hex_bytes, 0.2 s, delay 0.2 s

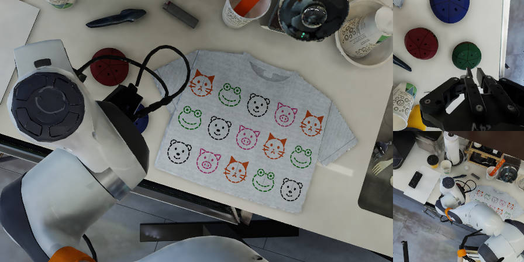R -136 736 51, -14 99 7, -51 -1 -86, 17. Camera 1010, 15 99 1, 99 -15 0

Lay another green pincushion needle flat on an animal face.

7B880D80E7EF7D67B6CEE
